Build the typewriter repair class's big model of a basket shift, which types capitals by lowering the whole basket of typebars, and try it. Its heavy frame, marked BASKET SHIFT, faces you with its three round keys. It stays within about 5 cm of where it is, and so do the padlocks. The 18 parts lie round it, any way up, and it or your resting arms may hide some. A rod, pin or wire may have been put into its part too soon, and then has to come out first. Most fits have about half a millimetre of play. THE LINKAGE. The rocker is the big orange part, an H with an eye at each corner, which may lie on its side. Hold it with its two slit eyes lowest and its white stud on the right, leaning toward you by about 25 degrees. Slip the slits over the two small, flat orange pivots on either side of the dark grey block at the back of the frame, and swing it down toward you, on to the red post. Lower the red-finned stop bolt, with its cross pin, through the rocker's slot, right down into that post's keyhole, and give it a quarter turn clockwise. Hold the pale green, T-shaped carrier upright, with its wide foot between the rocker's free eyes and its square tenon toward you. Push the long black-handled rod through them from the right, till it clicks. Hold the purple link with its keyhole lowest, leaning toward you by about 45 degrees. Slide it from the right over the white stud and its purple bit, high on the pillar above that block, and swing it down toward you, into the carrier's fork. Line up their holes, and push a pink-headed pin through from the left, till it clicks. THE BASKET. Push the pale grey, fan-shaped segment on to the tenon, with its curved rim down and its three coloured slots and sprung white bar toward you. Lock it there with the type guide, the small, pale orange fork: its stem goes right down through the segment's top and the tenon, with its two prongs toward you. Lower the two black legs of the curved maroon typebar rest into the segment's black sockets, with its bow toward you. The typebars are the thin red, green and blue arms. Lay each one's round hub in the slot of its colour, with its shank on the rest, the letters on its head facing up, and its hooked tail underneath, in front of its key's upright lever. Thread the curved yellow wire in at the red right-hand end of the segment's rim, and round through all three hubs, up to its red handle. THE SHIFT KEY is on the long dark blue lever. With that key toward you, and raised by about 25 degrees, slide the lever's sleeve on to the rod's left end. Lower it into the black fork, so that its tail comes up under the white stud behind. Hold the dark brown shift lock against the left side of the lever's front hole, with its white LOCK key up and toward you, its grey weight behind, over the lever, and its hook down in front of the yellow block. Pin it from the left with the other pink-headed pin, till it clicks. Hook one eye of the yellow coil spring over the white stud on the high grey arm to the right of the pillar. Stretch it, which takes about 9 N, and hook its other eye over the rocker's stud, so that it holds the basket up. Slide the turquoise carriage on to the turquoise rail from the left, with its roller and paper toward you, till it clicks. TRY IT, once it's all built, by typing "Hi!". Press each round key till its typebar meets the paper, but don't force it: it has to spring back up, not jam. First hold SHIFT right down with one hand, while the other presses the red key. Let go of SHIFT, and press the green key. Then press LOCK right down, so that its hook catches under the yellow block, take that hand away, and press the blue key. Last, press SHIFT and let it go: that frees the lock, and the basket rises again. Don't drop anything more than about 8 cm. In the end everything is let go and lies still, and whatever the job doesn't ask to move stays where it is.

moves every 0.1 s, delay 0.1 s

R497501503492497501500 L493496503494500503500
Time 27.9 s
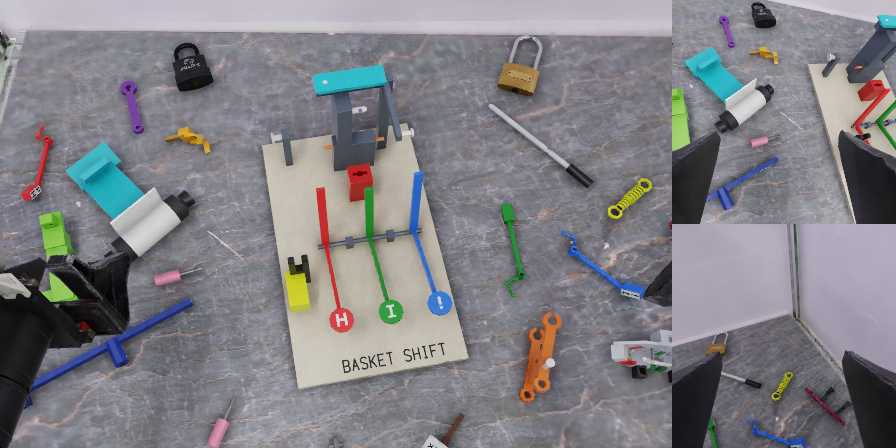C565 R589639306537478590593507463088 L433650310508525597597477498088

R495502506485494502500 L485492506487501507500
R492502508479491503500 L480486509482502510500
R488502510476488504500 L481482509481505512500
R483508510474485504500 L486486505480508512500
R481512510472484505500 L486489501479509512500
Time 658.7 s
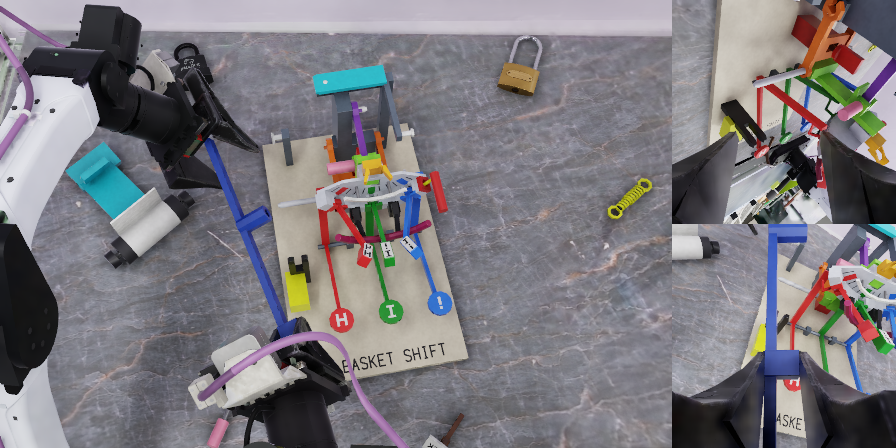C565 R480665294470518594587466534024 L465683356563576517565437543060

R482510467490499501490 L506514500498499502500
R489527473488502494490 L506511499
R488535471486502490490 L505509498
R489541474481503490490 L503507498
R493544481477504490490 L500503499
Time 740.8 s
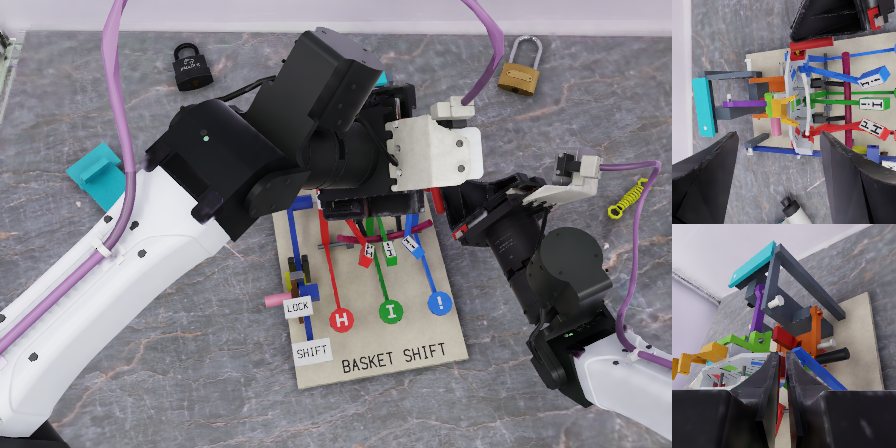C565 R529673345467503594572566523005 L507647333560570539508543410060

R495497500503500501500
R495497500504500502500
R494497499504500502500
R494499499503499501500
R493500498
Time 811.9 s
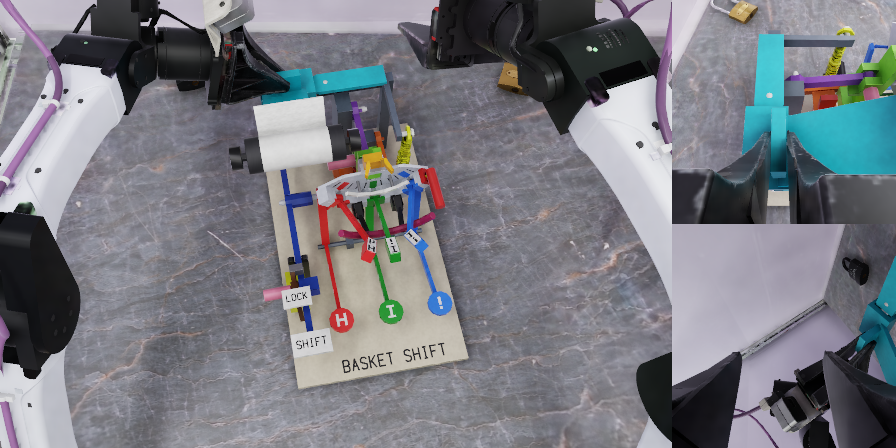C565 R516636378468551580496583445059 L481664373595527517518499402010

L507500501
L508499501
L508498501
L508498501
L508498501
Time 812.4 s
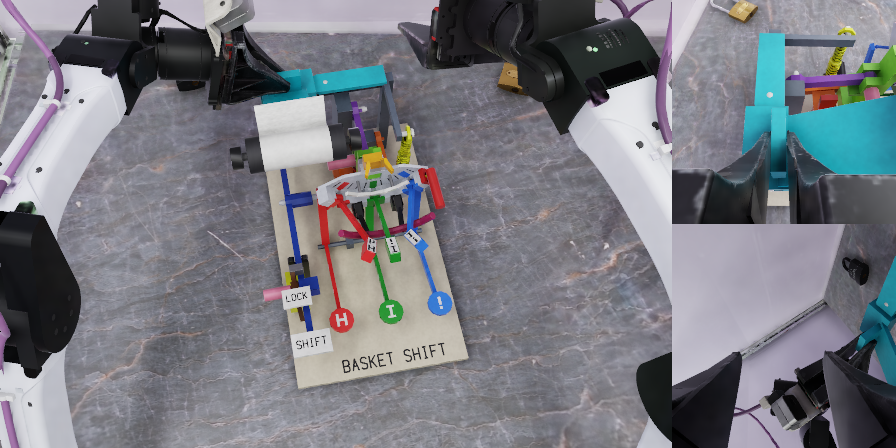C565 R516636378468551580496583445059 L481664373595527517518498402010

L508498501
L508498501
L508498501
L507498501
L507498501
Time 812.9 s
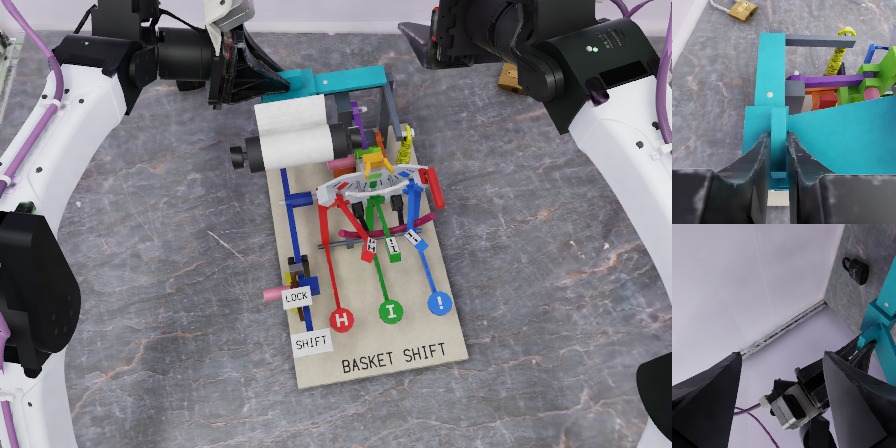C565 R516636378468551580496583445059 L481664373595527517519497402010

L498493501503500499491
L490487501503500498491
L488489500503500499491
L488491499503500499491
L488493499
L490495498
L494496497502501500491
L496497497502502500491
L498498497502502500491
L497498498
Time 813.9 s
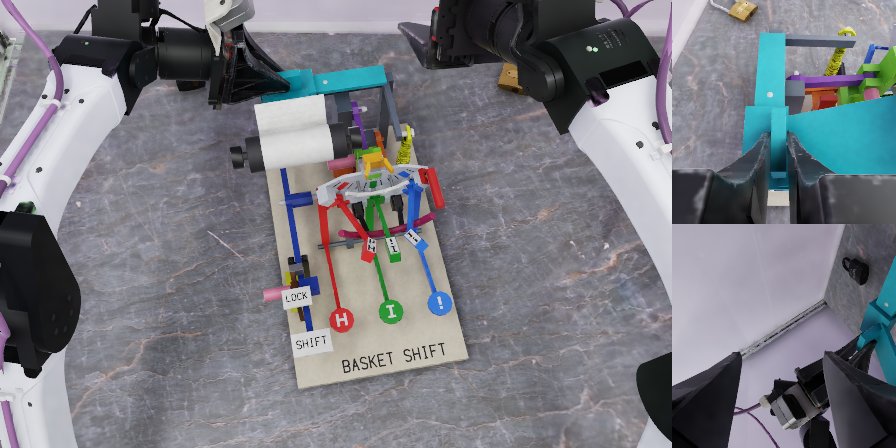C565 R516636378468551580496583445059 L481664373595527517518497402010

L498499499
L498499499
L498499499
L497499499
L497499499
L498499499
L498499499
L498499499
L498499499
L498499499
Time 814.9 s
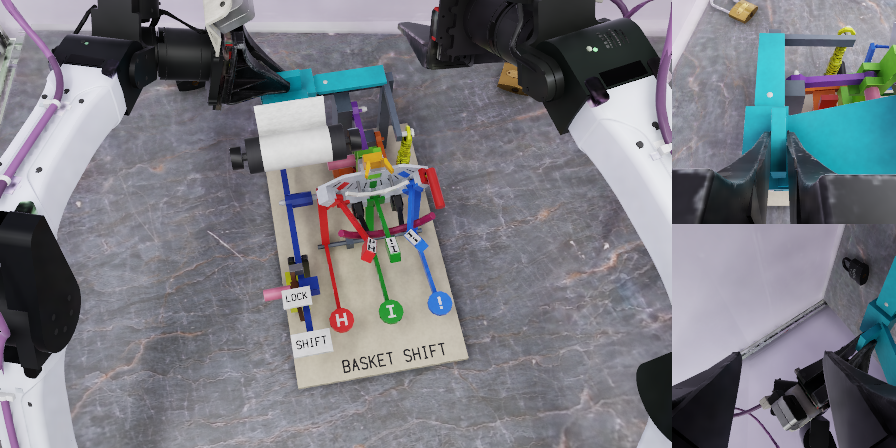C565 R516636378468551580496583445059 L481665373595527517518499402010

L498499499
L498499499
L498499499
L498499499
L499499499
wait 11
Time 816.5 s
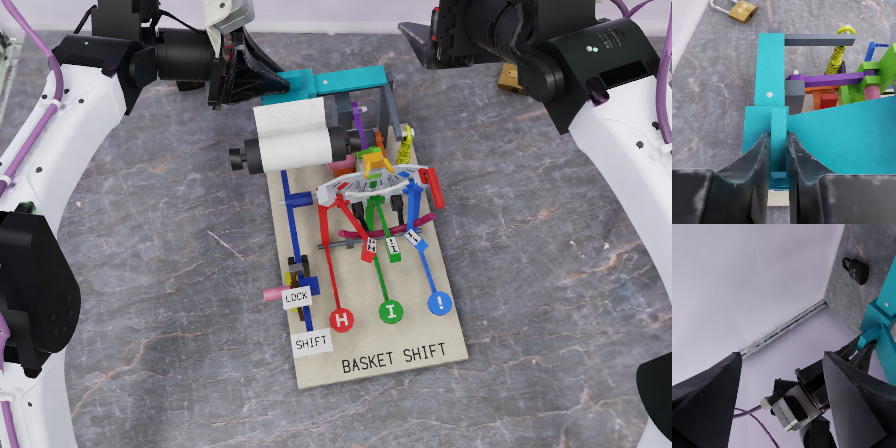C565 R516636378468551580496583445059 L481665373595527516517498402010

hold
L500498500
L500498500
L500497500
L501497501
L501497501
L500497501
L500497501
L500497501
L500497501
L500497501
L500497501
L501497501
L500497501
L500497501
L500497501
L500497501
L500497501
L500498501
L500498501
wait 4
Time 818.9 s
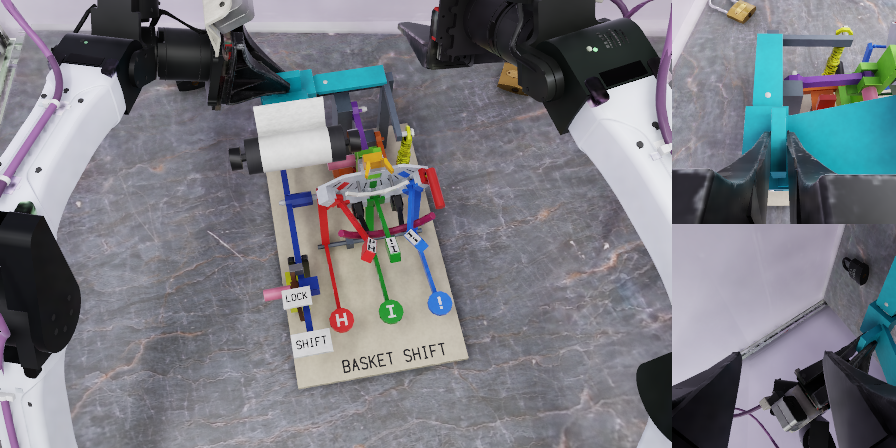C565 R516636378468551580496583445059 L481664373595527516517498402010

hold
L501499500
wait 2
L501499500
L502500501
L502501501
L503501501
L504502501
L506502501
L507502502
L507502502
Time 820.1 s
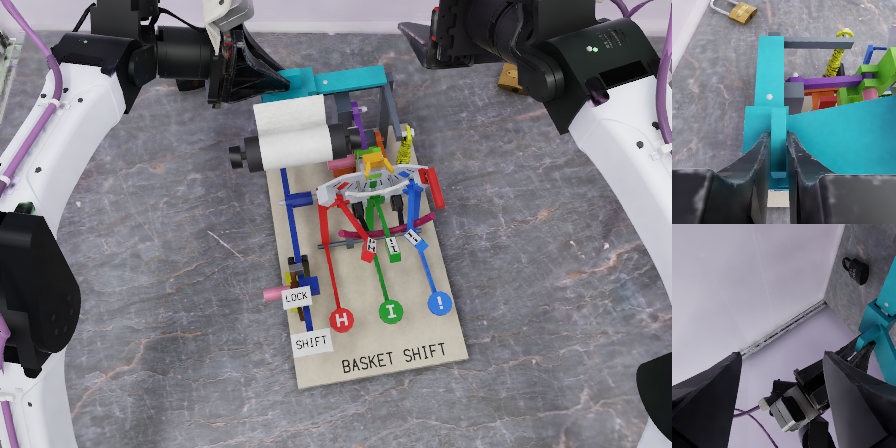C565 R516636378468551580496583445059 L481664373595527517518498402010

L507502502
L507502502
L507502502
L507502501
L506502502
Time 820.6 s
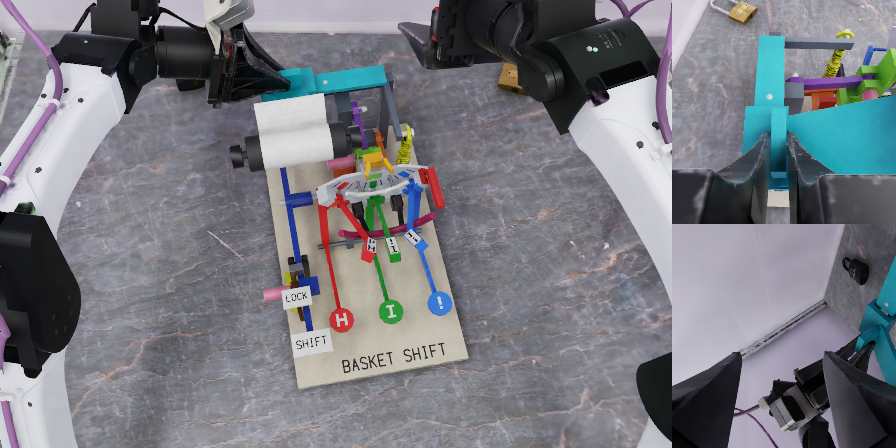C565 R516636378468551580496583445059 L481664373595527517518497402010

L505502502
L503501502
hold
L497501501
L497501501
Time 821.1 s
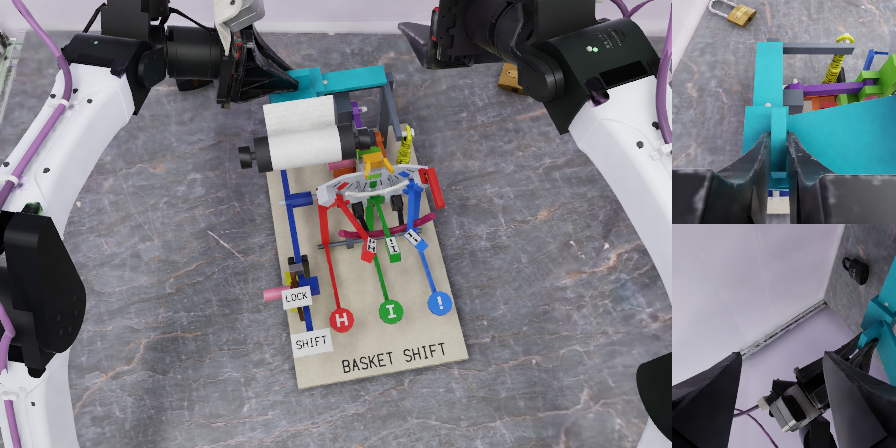C565 R516636378468551580496583445059 L484664373595527516517499402010

L497501501
L497501501
L497501501
L497501501
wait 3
L505500499
L511499499501501499491
L515498500
L518498501502502499491
L521497500502502499491
L524496500503503499491
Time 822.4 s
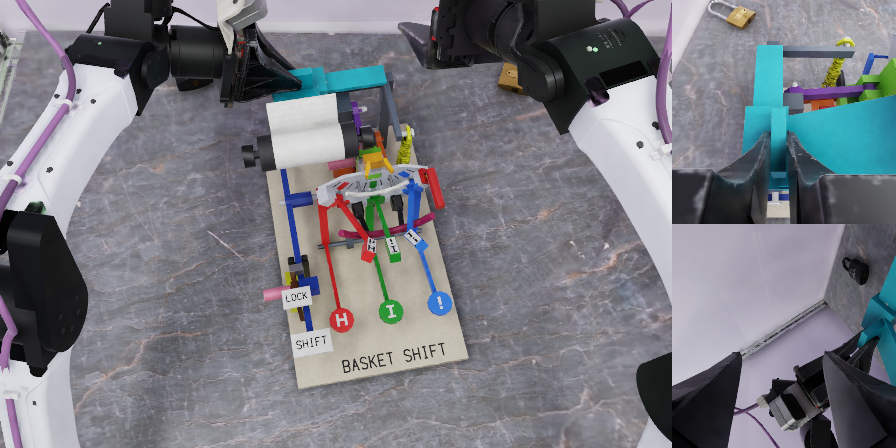C565 R516636378468551580496583445059 L486664374595526516517498401010

L523496500502502499491
L521496500
L516496499
L513496499
L512496498
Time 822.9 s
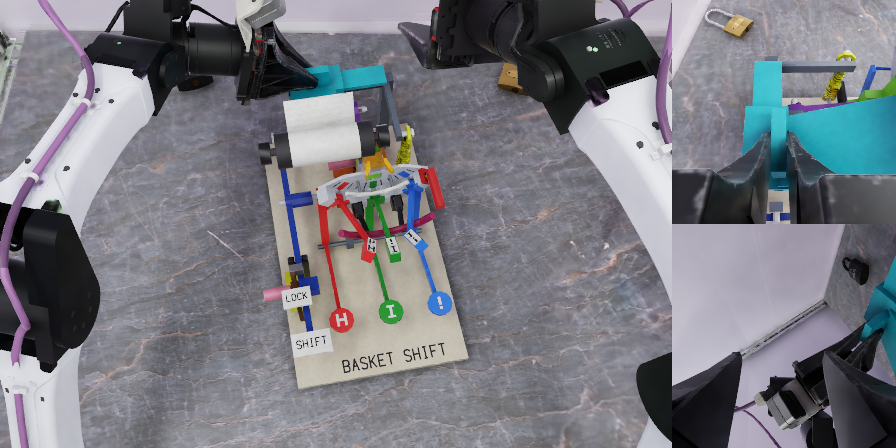C565 R516636378468551580496583445059 L490664375596526515516498401010

L509497500502500500491
L506498501502499501491
L504499502501498501491
L501499504501497501491
L500500504500497501491
L500500504501497501491
L500500504501497501491
L500500504501497501491
L500500504501497501491
L500500504500497501491
L500500504501497501491
L500500504501497502491
L500500504501498502491
L500500504501498502491
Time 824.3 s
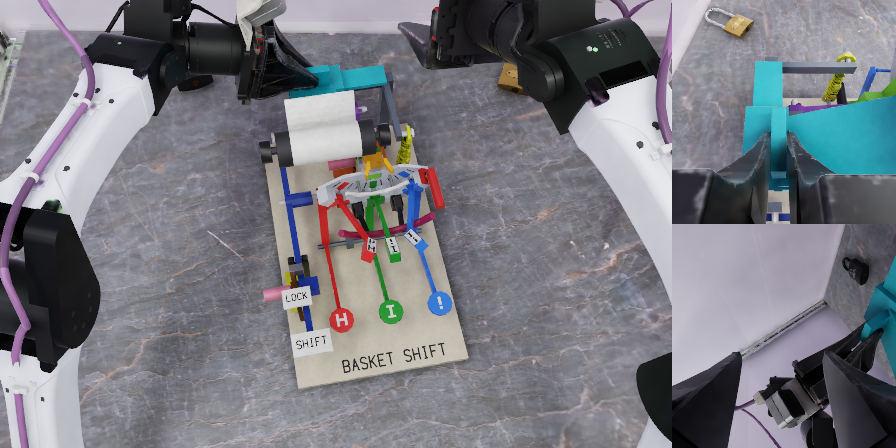C565 R516636378468551580496583445059 L490664375596526515516497401010

L501501498499499501491
L502502494496500501491
L503502490495501500491
L503502489494501500491
L502502491495501501491
L503502493496501501491
L503502495497500501514
L503502497499500501512
L503501499500499501511
L501503499500499502500
L499505499499499502500
L499506498498499503500
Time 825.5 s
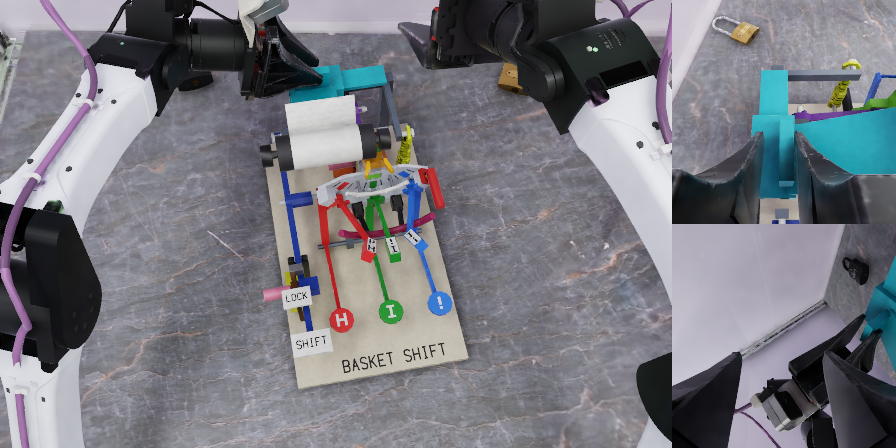C565 R516636378468551580496583445059 L491663376596524516517500401021

L499506498498499503500
L499506498498499503500
L499506497498499503500
L499506497498499503500
L499506498498499503500
L498505497498499502500
L498504497
L498502497
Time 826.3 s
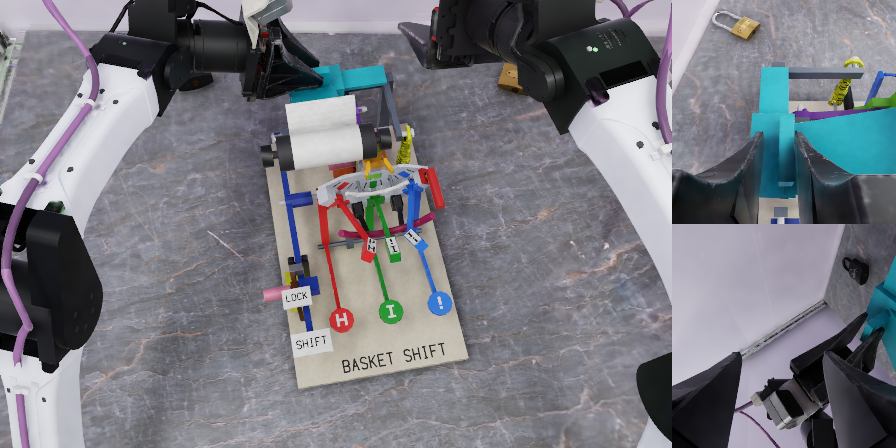C565 R516636378468551580496583445059 L491664376595526517518500402021

L499502497
L499501497
L499500497
L499500497
L499500497
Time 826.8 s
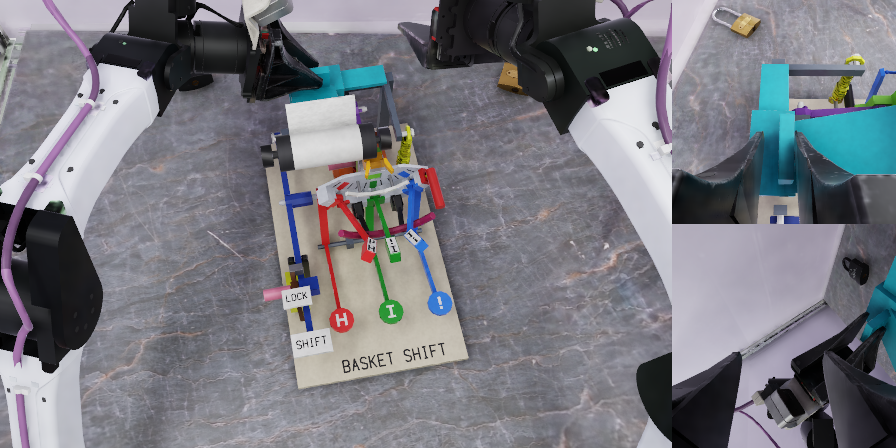C565 R516636378468551580496583445059 L491664376595527518518499402021

L500499498
L500497499
L500496499
L500496499
L500496499
L500496499
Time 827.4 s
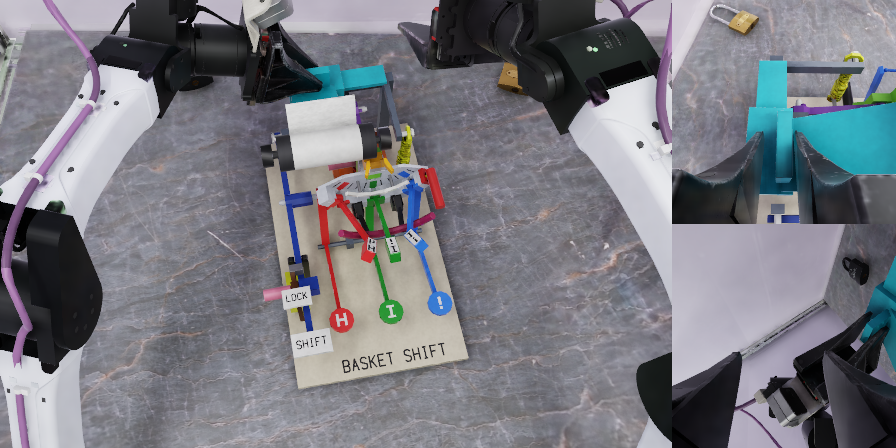C565 R516636378468551580496583445059 L490665375595527517518499402021

L501498499
hold
hold
hold
L492498500
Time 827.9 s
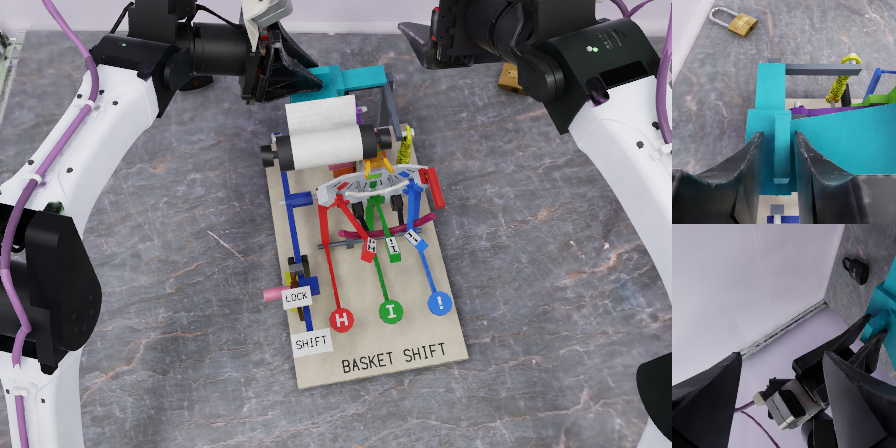C565 R516636378468551580496583445059 L491664375595527517518499402021

L485496500
L479494498
L473493497
L475492497500499500494
L481492496500500500494
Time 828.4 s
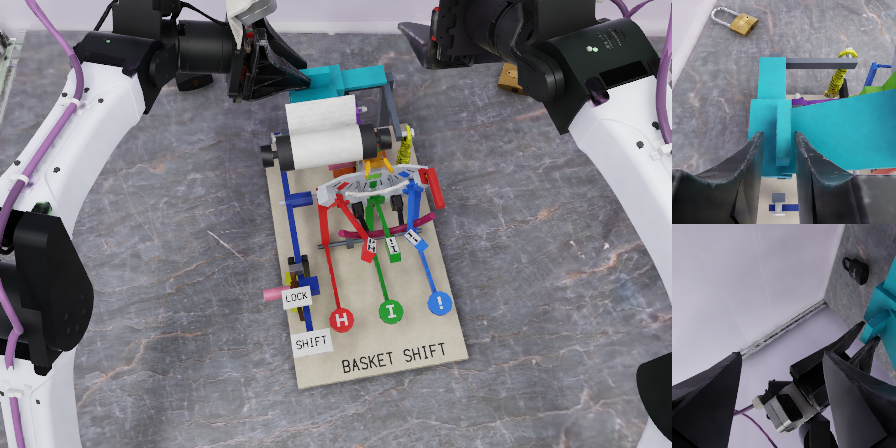C565 R516636378468551580496583445059 L485662375595526517518499402020

L488493495499501499487
L490492497500500499490
L488498498500500496494
L485502499500500495500
L485503499500500494500
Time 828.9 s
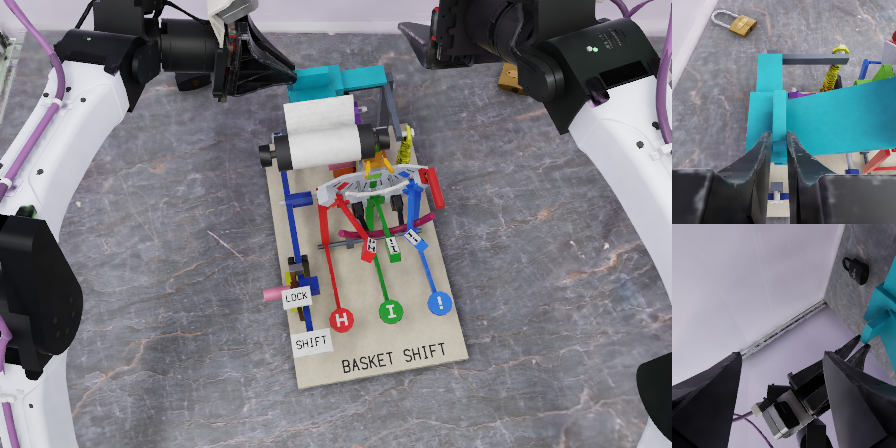C565 R516636378468551580496583445059 L483660373596523516516501401010

L484507499498499495500
L484509499496499496500
L484512499495499497500
L483515499493499498500
L483518499493498498500
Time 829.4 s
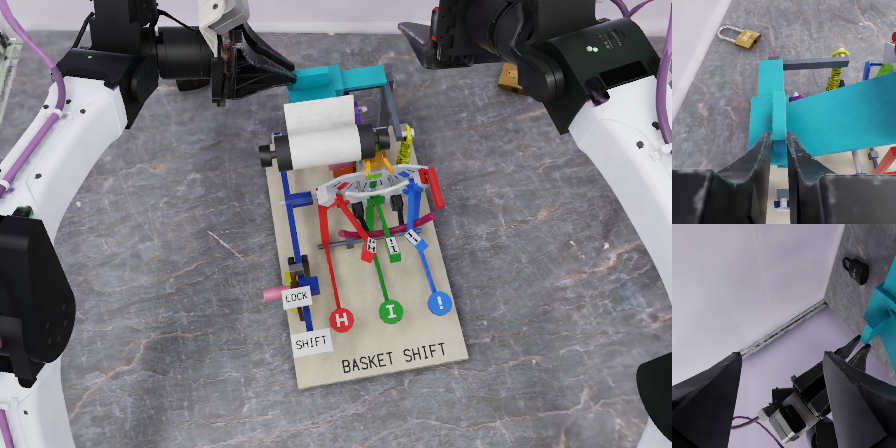C565 R516636378468551580496583445059 L483660373597517516515506401010

L483519499492498499500
L483519500491498499504
L483518500490497500490
L483519500489497500490
L483519500489497500504
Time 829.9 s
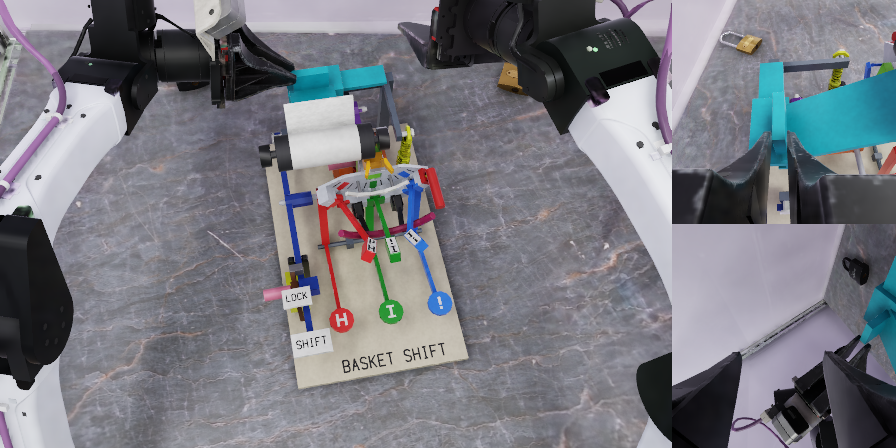C565 R516636378468551580496583445059 L483660373598515516515507401010

L483519500489498501500
L483519500490498501500
L483519500490498501490
L483518500490498501490
L483518500490498501514
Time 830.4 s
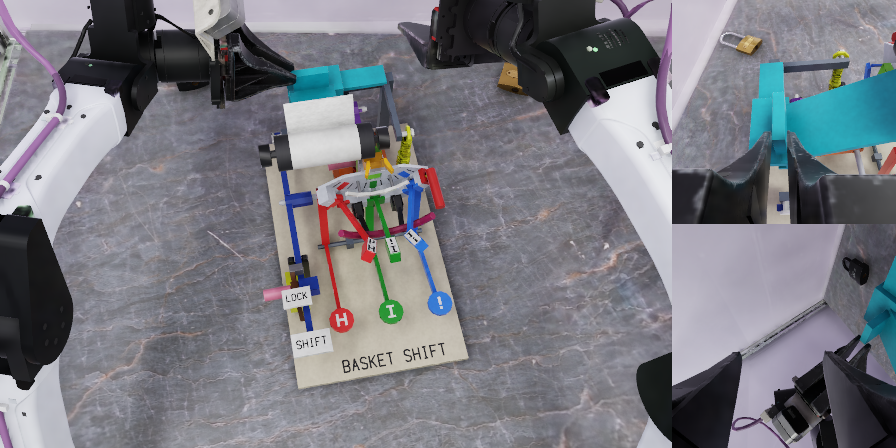C565 R516636378468551580496583445059 L483660373598515516515507401010

L483518500490498501505
L483518500490498501500
L490515502494498501495
L499513500496499500500
L504511500
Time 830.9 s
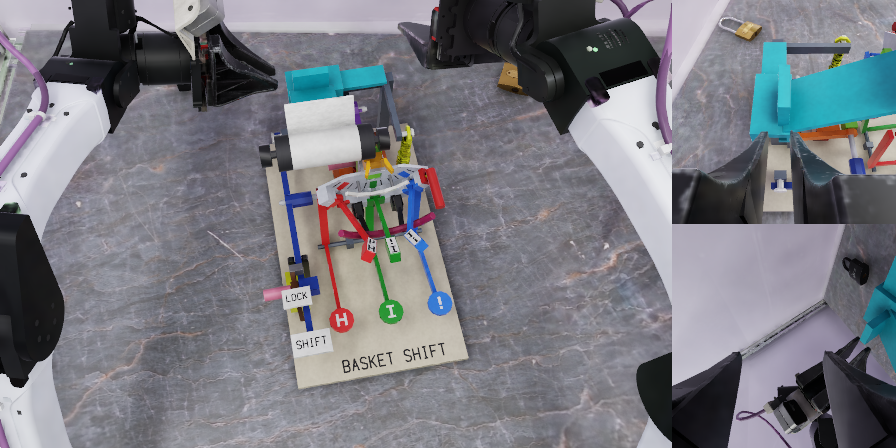C565 R516636378468551580496583445059 L477663373597517517518499402014

L503509501
L503503503
L502502503
L502502503
L502503502
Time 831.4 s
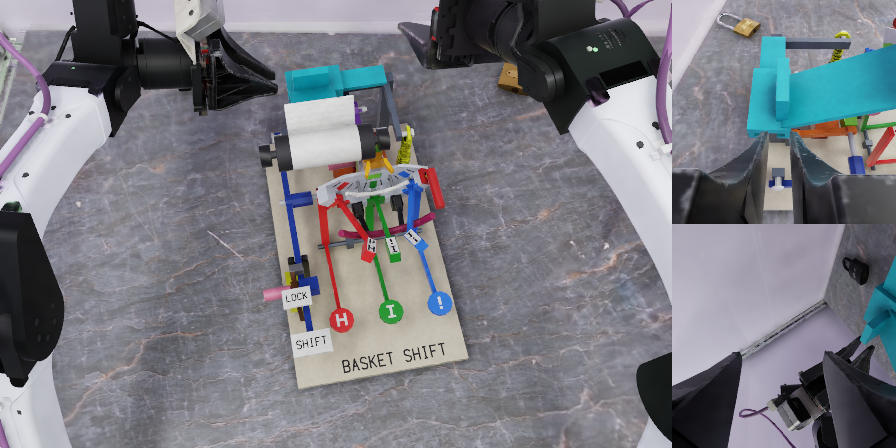C565 R516636378468551580496583445059 L477664373597517518518499402014

L502503501
L502502500
hold
hold
hold
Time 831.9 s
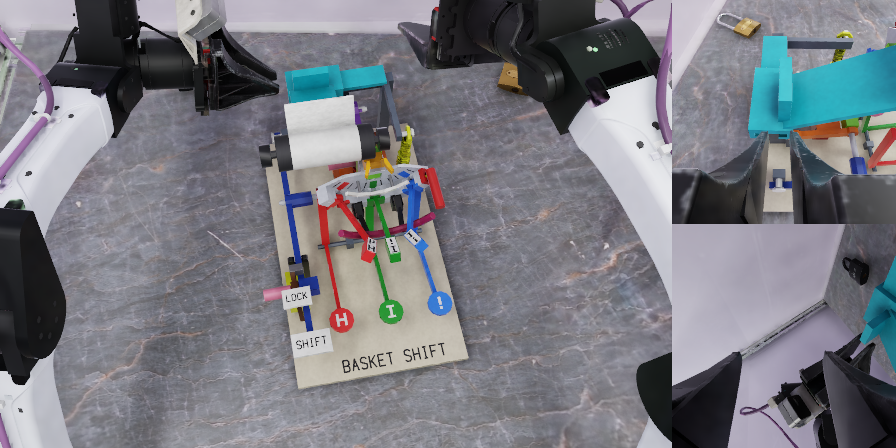C565 R516636378468551580496583445059 L478665373597517517518498402014

hold
hold
hold
L505500500500500501492
L511500500500501501492
L515500500500501501495
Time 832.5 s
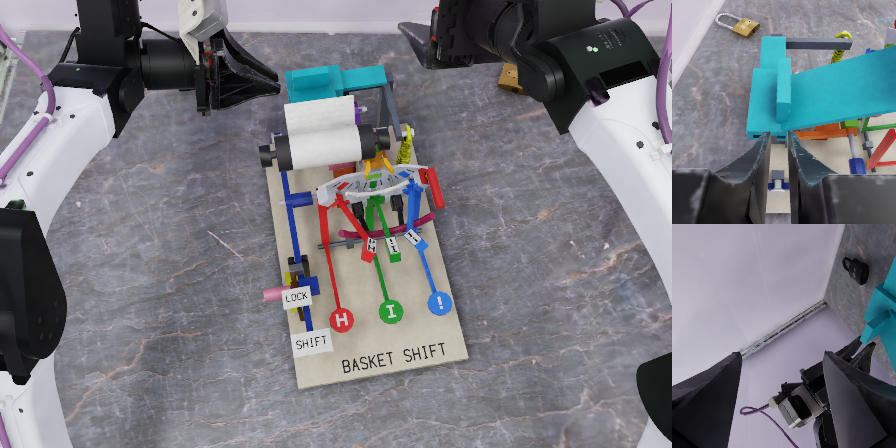C565 R516636378468551580496583445059 L478665373597517517517498402004

L516500502
L514498505
L513496507
L516496508
L519496507
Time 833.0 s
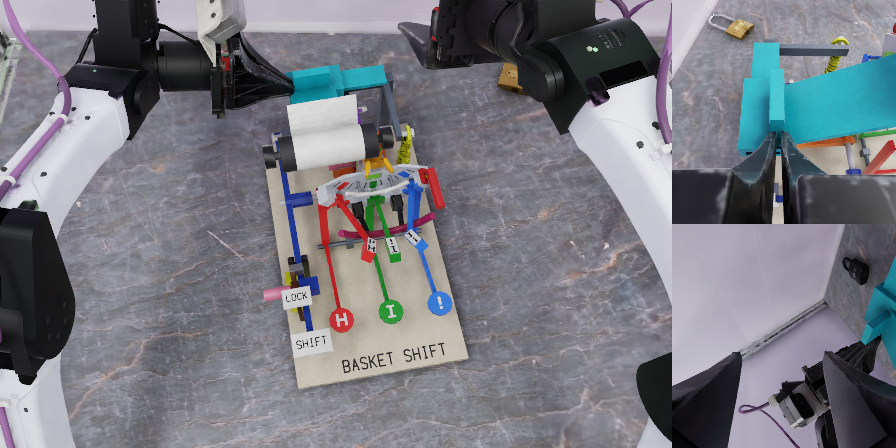C565 R516636378468551580496583445059 L483666373597518516517497401003

L521496506
L522496506
L523495505
L523495505
L523495505
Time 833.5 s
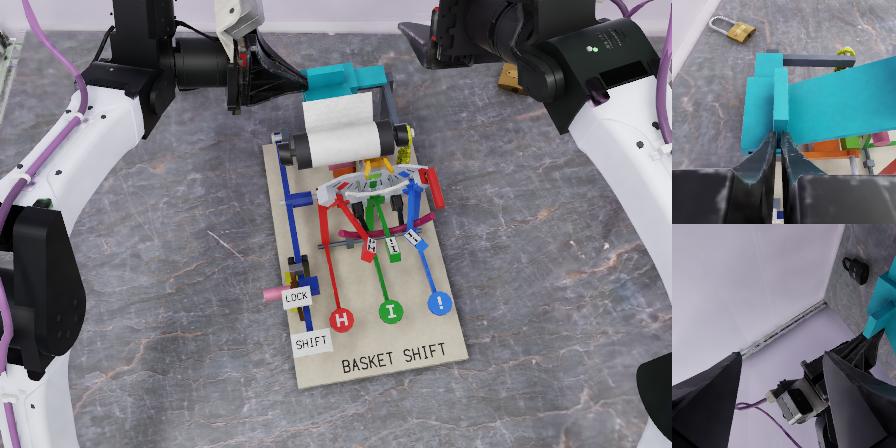C565 R516636378468551580496583445059 L487666374597518517518497402003

L524495504
L524495504
L524495504
L525493500503502499500
L525492496503503498500
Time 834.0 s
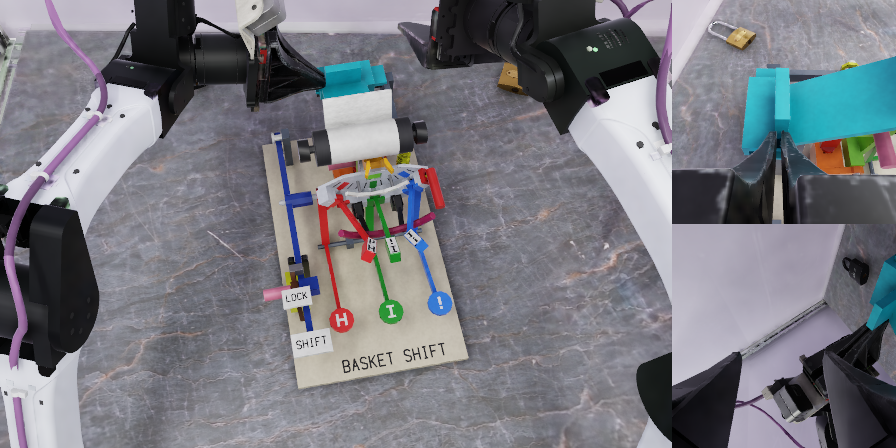C565 R516636378468551580496583445059 L493666375597518517518497402003

L523492495503504498500
L520492495503504498500
L516493496503504499500
L511494498503503499500
L508494499502502499500
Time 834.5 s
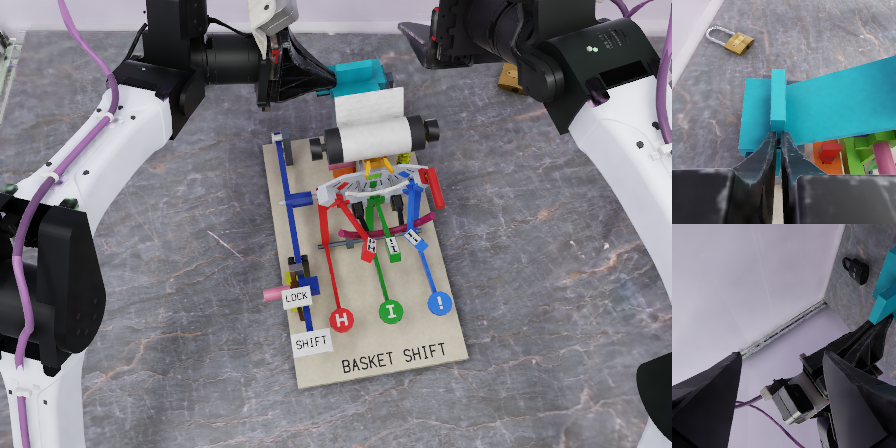C565 R516636378468551580496583445059 L495666375597518517517497402002

L506495501
L504496502502501500500
L501496503501500500500
L499497504
L499497504
L500497504
L500497504
L500496504
L500497504
L500497504
L500497504
L500496503
L500496502
L500496501
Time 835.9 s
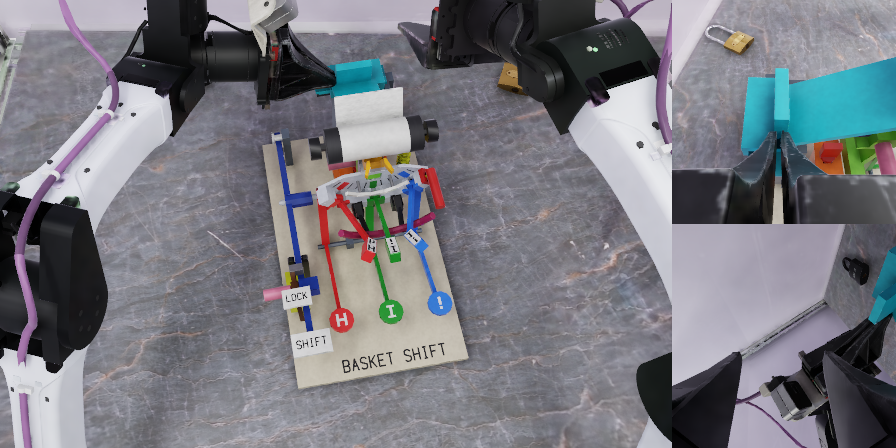C565 R516636378468551580496583445059 L495666376597518516517496402002

L500496501
R499500485502496496487 L494495500
R497500470503492491487 L489494499
R497499463504490489490 L486494498503499500500
R494492457508486486485 L480492493501499500496
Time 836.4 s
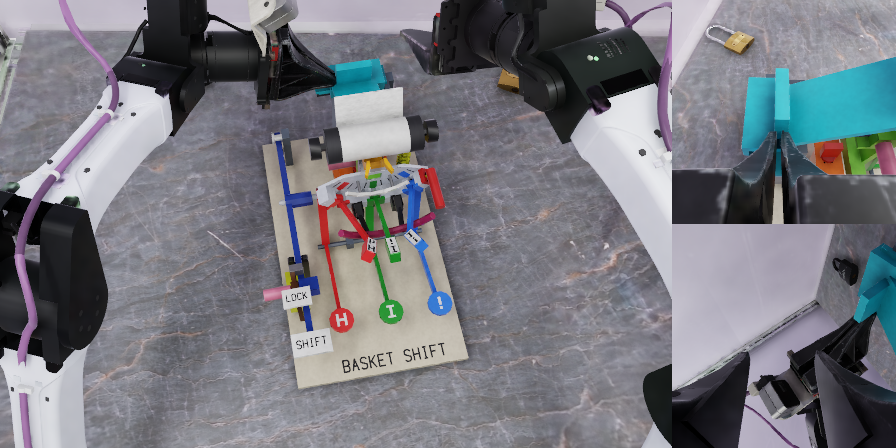C565 R516638372468554578502583444047 L495666376597518516517497401002

R494493455510483484486 L473490489500498500500
R494501457510482482476 L466485478495494501500
R494505462510482482485 L463478467492491502500
R493505471509484484490 L469472464491491503500
R492506472509484484488 L473470460490489503500
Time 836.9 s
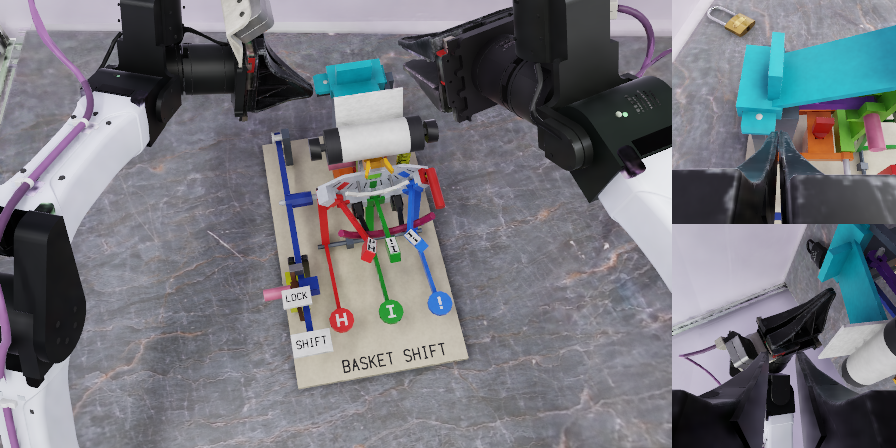C565 R515636357463552577526585454019 L486665370595521521523492403000

R492507470510483484489 L474478459486487504500
R493506474508485486492 L476494463484487504500
R494505472509484486494 L477499462482485505500
R493504471511483485494 L479502459480484505500
R494508475508485486500 L482504464482486505500
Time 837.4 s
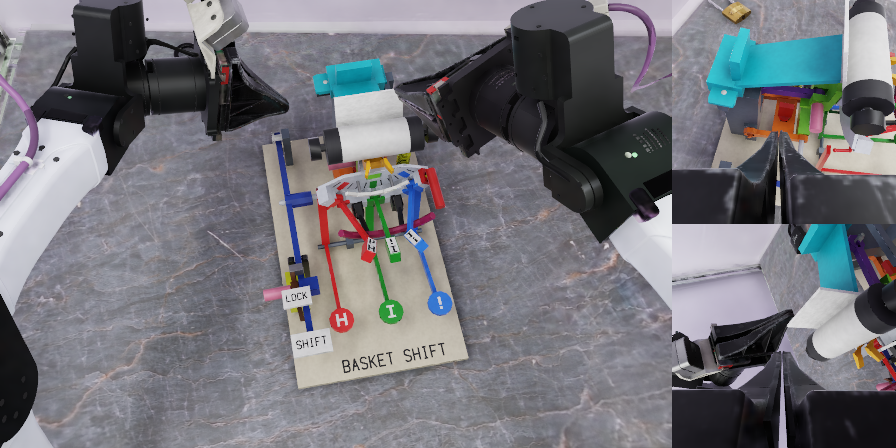C565 R514638347460552575546583468000 L480658357591529530536483408000

R493508473509484485500 L484501460482485505500
R493507473510483485500 L485502458482484505500
R495510478508486487500 L487508464483486504500
R495510476509485486500 L491509459482486504500
R494509476511484485500 L493510457481484505500
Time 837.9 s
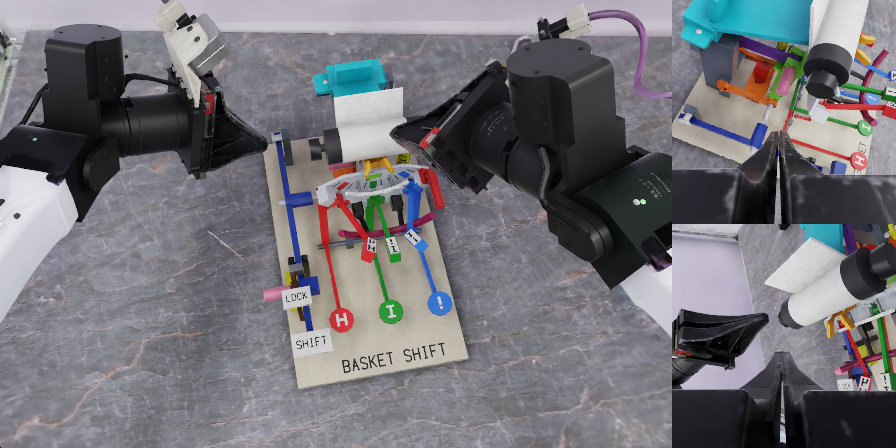C565 R512639337455551573561577484000 L476656346584538539550472418000

R495510481508486487500 L494514463483487504500
R494509480510485486500 L495514460482485505500
R495509480511484485500 L496515459482484505500
R496511483509487487500 L496519464483486504500
R496511481510486487500 L498520461483485505500
